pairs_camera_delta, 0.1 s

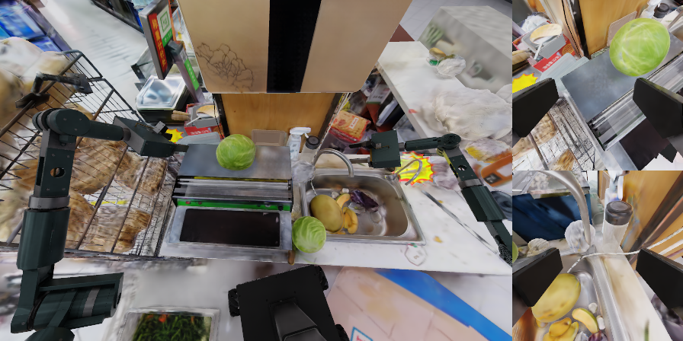R 421 -75 735, -77 8 63, 31 -82 48, 79. L -277 -97 583, 40 -2 92, 79 52 -33, 79. Base. Camera 806, -3 -51 -86

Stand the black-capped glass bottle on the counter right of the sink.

R: position x=-34 y=-26 z=+26 rotation rx=+1.6 ry=-4.7 rz=+0.7 grip=+1 | L: position x=+0 y=+0 z=+0 grip=+1 | base forward=+0 left=+0 turn_left=+0.0
